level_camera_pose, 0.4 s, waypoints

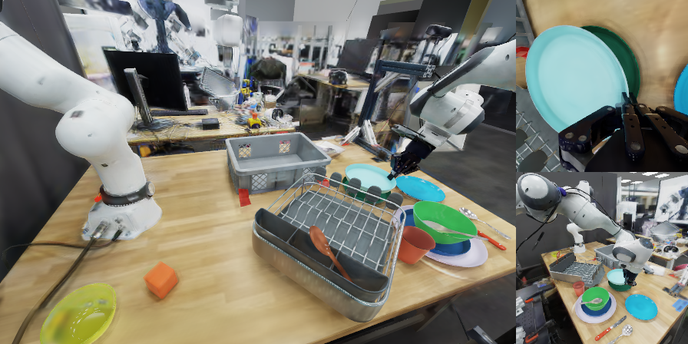R 543 453 677, -39 92 -1, 92 39 3, 3. Camera 527, 1 55 84, 100 -3 0
R636613419461592499592539503003

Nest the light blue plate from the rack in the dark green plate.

R636616420460592499592540503000
